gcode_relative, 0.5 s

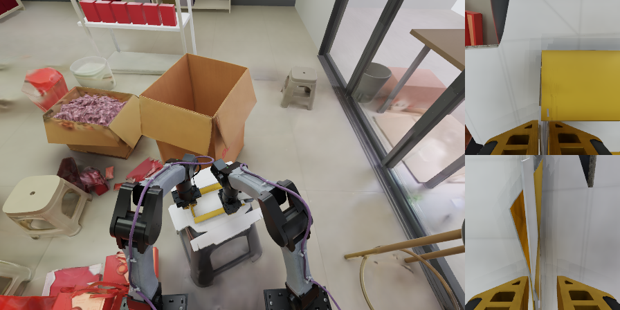R 326 -19 529, -2 5 -100, -94 -34 0, 16. L 346 141 526, -6 -1 -100, 35 -94 -1, 3. Camera -65 -1 1345, 63 -4 -77, -5 -100 2

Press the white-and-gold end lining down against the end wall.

T1 G91 G1 X-6.2 Y-2.9 Z68.2 A0.1 B-0.3 C0.0 S44.5
T2 G91 G1 X1.5 Y-0.3 Z0.7 A0.0 B0.0 C0.0 S0.0
